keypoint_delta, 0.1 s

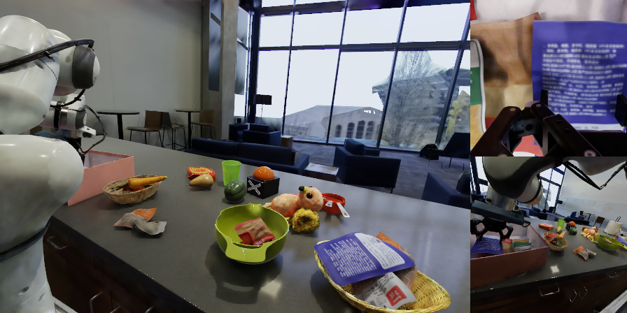R -716 324 961, -22 97 8, -92 -24 32, 66. Camera 382, 1 23 97, 100 -4 0

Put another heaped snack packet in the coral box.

R501507499496499500504501497
